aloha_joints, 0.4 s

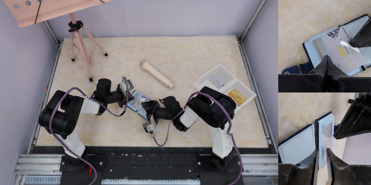R joints 43 115 30 60 -28 -94, 283 26 23, 26 89 -37, 25 31 92, 15. L joints -20 99 33 34 39 21, 326 86 38, 40 -81 -42, -89 -45 1, 0. Camera -158 15 962, 48 3 -87, 1 -100 -3
[-0.357, 1.731, 0.576, 0.598, 0.675, 0.367, 0.00, 0.753, 2.001, 0.525, 1.039, -0.482, -1.647, 0.17]

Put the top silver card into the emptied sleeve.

[-0.362, 1.735, 0.574, 0.603, 0.653, 0.369, 0.00, 0.748, 1.990, 0.496, 1.073, -0.488, -1.644, 0.00]
